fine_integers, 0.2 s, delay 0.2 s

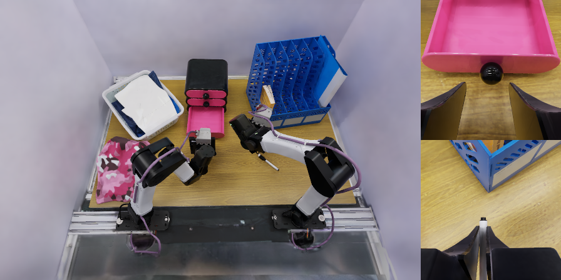R 349 -159 99, 74 -37 -56, -44 -90 2, 9. L 344 67 38, 97 -5 -25, -5 -100 3, 56. Camera -170 42 962, 49 0 -87, -1 -100 0
34858,-15948,9870,25298,-5676,13317,868,34397,6732,3819,24398,-332,18965,5586

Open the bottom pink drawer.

39374,-10610,11984,26137,-4175,13410,124,31842,8087,4859,24724,48,19046,5572
